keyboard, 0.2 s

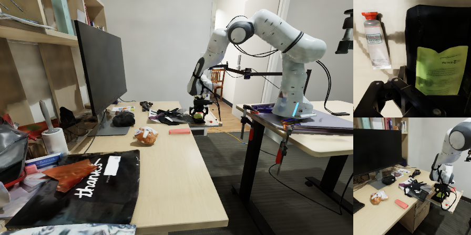R 172 466 1221, 1 100 0, -100 1 -10, 82. Camera 397, 0 35 94, 100 0 0

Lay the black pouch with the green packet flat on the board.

-
